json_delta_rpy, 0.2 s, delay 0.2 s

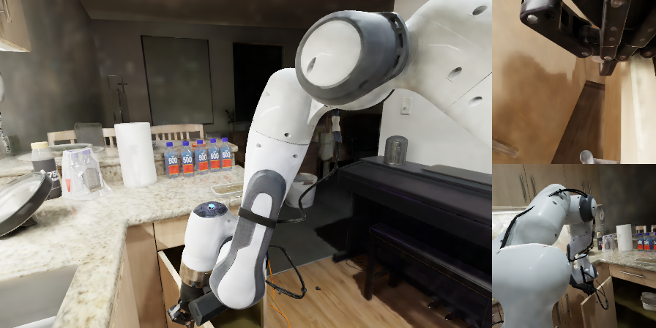R 518 343 -186, 19 17 -97, 28 -95 -11, 0. Camera 9 418 356, 87 -42 -25, -44 -90 -3

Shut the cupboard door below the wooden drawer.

{"arm": {"position": {"x": 3.2, "y": -18.2, "z": -0.5}, "rotation": {"roll": 0.2, "pitch": -1.2, "yaw": 2.2}}}
